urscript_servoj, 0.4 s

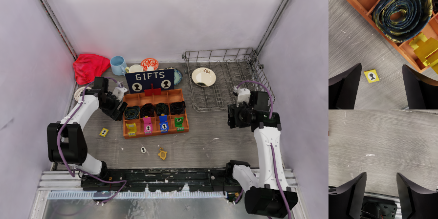R joints -9 54 57 -60 -10 -16, 214 -314 195, 55 10 -83, 18 -98 1, 48. L joints -4 89 63 -45 15 33, 308 262 104, 29 -27 -92, -62 -78 3, 65. Camera -167 -5 978, 50 1 -87, -1 -100 -2
servoj([-0.1579, 0.9505, 0.9971, -1.0446, -0.1771, -0.2763]) # right
rq_move(110) # right
servoj([-0.0738, 1.5493, 1.0923, -0.7853, 0.2601, 0.5711]) # left
rq_move(58) # left

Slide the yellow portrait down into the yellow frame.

rq_move(108) # right
servoj([0.1289, 1.3722, 0.8987, -0.7457, 0.2482, 0.6005]) # left
rq_move(57) # left
